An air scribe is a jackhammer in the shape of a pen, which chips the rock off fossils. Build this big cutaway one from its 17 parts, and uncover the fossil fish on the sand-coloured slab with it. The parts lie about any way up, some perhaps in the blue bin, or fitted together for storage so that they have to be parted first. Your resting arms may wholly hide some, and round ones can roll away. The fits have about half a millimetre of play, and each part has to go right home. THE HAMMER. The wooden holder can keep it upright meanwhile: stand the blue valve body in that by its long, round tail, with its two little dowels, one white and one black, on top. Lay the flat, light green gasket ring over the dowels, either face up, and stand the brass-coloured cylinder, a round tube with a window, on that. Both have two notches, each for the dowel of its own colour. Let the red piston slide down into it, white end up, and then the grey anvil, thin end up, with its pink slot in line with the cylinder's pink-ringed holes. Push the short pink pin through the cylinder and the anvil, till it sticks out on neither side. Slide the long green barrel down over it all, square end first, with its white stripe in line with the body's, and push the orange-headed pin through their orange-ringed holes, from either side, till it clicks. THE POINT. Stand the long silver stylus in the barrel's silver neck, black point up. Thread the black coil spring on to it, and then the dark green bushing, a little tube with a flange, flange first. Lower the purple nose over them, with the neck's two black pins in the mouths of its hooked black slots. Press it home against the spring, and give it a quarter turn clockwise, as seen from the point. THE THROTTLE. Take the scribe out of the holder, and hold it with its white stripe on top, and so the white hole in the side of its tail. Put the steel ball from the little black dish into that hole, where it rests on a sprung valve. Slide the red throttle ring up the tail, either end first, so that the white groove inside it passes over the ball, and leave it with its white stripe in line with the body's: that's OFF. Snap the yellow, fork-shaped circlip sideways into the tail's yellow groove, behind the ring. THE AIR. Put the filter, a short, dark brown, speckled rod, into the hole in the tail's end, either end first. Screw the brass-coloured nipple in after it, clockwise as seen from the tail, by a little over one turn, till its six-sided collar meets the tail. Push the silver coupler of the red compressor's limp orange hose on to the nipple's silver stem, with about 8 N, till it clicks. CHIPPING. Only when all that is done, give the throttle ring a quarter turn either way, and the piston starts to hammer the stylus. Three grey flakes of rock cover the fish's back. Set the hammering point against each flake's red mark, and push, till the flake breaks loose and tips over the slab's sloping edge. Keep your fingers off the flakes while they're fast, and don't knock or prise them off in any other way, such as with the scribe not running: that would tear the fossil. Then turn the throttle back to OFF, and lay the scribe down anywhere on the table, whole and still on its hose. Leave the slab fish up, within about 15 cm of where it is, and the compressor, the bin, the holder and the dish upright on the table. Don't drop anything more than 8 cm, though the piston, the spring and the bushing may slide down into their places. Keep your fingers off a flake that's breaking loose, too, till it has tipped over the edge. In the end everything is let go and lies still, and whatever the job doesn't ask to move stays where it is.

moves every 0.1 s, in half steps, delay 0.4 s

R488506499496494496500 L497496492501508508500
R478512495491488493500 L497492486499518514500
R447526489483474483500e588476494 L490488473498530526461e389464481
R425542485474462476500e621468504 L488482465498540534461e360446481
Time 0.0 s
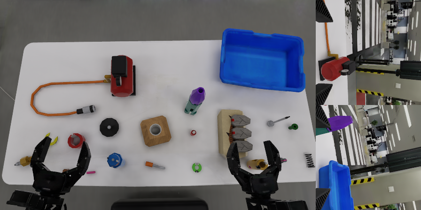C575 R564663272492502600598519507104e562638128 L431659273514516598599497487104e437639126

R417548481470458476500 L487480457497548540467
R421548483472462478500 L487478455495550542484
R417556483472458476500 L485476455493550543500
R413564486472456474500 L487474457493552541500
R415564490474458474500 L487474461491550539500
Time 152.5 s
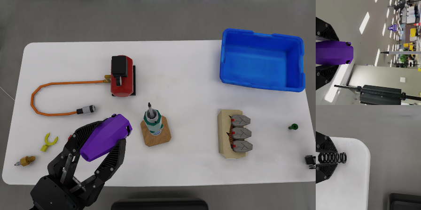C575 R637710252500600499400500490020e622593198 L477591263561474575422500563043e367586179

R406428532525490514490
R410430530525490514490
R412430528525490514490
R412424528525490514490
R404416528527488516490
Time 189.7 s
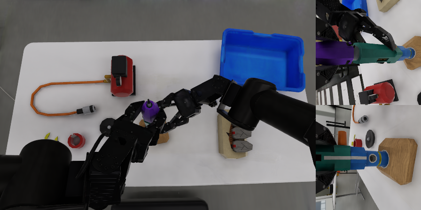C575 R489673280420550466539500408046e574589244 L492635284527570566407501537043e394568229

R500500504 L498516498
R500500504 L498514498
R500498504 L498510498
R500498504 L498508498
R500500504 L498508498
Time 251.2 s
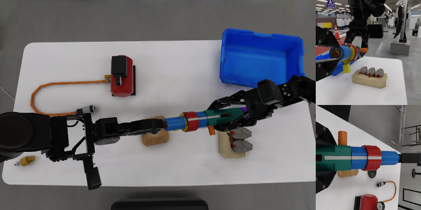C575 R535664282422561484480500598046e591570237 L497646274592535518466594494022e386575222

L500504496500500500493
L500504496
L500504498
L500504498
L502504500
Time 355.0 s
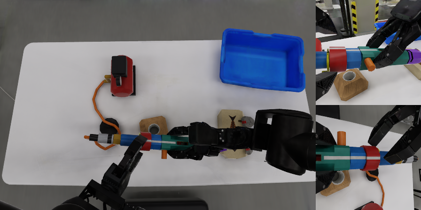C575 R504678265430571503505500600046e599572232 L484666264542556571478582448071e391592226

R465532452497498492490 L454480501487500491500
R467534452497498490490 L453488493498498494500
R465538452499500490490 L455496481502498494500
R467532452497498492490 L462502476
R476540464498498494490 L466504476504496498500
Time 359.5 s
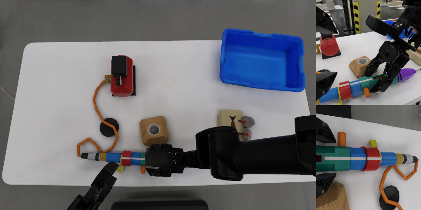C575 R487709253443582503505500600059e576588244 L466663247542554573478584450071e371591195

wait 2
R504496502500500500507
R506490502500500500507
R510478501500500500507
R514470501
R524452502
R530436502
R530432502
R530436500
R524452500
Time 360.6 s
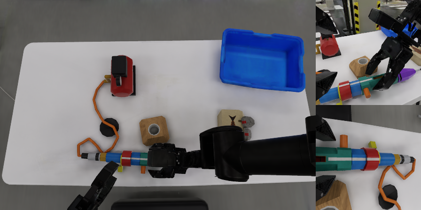C575 R489704252443582502504500600066e579584243 L466663247542554573478584450071e371591195

R516464501
R508482499
R502492502
hold
hold
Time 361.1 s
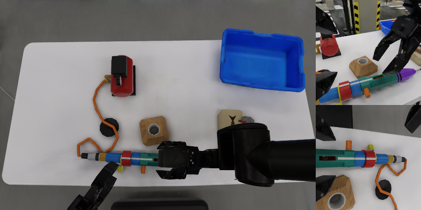C575 R497689252443582503504500600067e588573239 L466663247542554573478584450071e371591195

hold
hold
hold
hold
hold
hold
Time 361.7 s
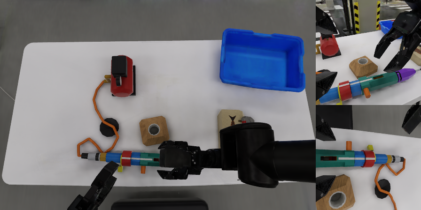C575 R497688252443582503504500600067e589571239 L466663247542554573478584450071e371591195

hold
hold
hold
hold
hold
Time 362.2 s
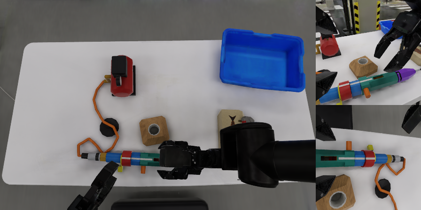C575 R497688252443582503505500600067e589571239 L466663247542554573478584450071e371591195

done
